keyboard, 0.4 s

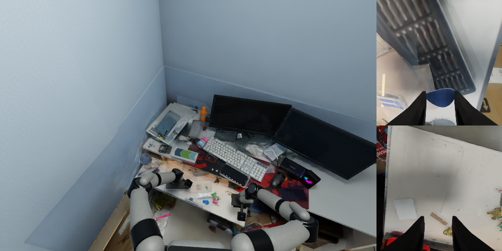R 336 1161 366, 1 100 0, -99 1 14, 26. L -55 1197 525, -16 98 8, -40 1 -91, 27. Camera 1259, 2 76 65, 100 -3 0

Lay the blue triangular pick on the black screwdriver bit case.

L> d32 f5 s8 x4
